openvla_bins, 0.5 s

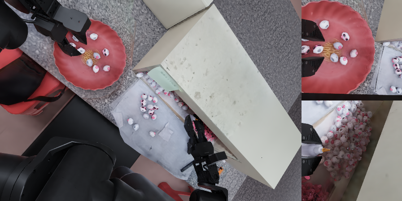R 183 78 841, -22 -89 39, 93 -7 37, 26. L -243 -184 635, 8 14 99, -44 89 -9, 34. Camera 767, 38 9 -92

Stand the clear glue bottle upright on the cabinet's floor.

126 125 133 128 128 128 45 128 128 128 128 128 128 81
